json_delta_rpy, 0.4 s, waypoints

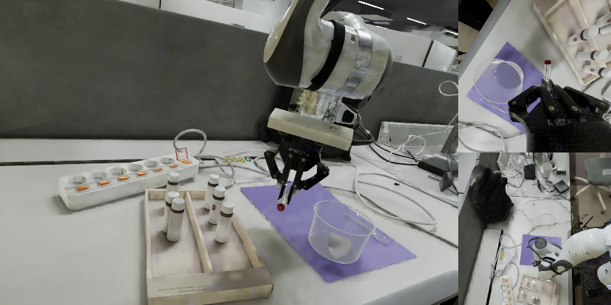R 464 -55 76, -5 7 -100, 76 65 1, 13. Camera 78 330 350, 80 -48 -36, -45 -88 18

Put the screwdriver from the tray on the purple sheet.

{"arm": {"position": {"x": 37.8, "y": -63.3, "z": -18.9}, "rotation": {"roll": -3.4, "pitch": -1.4, "yaw": -0.1}, "grip": 0.00}}
